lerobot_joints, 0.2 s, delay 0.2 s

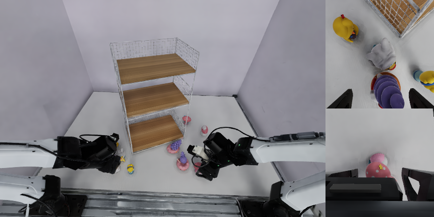R joints 54 79 33 -19 -3 -6, 161 -164 43, 20 37 -91, -87 49 0, 72. L joints -61 61 29 -35 -20 -39, 160 235 76, 48 -14 -87, -32 -95 -2, 73. Camera -162 16 672, 75 0 -66, 3 -100 2
{"right_j1.pos": 53.7, "right_j2.pos": 79.3, "right_j3.pos": 33.5, "right_j4.pos": -19.3, "right_j5.pos": -2.8, "right_j6.pos": -5.6, "right_grip.pos": 74, "left_j1.pos": -61.2, "left_j2.pos": 61.0, "left_j3.pos": 29.3, "left_j4.pos": -35.2, "left_j5.pos": -19.9, "left_j6.pos": -39.5, "left_grip.pos": 75}

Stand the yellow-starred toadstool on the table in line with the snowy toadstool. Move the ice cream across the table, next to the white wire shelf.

{"right_j1.pos": 53.9, "right_j2.pos": 81.3, "right_j3.pos": 33.3, "right_j4.pos": -16.3, "right_j5.pos": -2.5, "right_j6.pos": -5.6, "right_grip.pos": 66, "left_j1.pos": -60.0, "left_j2.pos": 61.7, "left_j3.pos": 28.7, "left_j4.pos": -32.1, "left_j5.pos": -17.8, "left_j6.pos": -37.4, "left_grip.pos": 61}
